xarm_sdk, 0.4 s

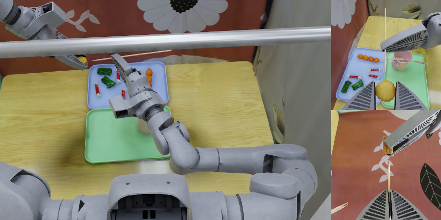R 585 108 287, 89 46 0, 0 -1 100, 2. L 569 211 297, 9 -57 -82, -99 -16 0, 38. Camera -236 -16 1149, 58 -2 -81, -4 -100 0
right.set_servo_cartesian([584.6, 107.5, 286.9, 89.9, -0.4, 117.6])
right.set_gripper_position(15)
left.set_servo_cartesian([569.3, 210.8, 296.9, 180.0, -35.0, -80.5])
left.set_gripper_position(272)

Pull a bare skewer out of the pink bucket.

right.set_servo_cartesian([582.7, 115.0, 286.2, 89.9, -0.3, 117.8])
right.set_gripper_position(0)
left.set_servo_cartesian([569.2, 210.6, 297.2, 179.9, -34.9, -80.5])
left.set_gripper_position(187)
